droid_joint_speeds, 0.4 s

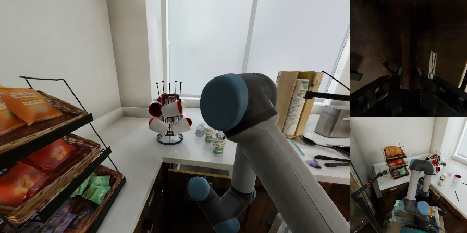R joints -191 -45 136 -204 -126 -47, 450 -96 -111, 19 -63 -75, 41 -64 65, 25. Camera 203 411 504, 64 -69 -34, -74 -68 0

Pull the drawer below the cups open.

[0.12, -0.02, 0.07, 0.04, -0.04, 0.14, 0.70]
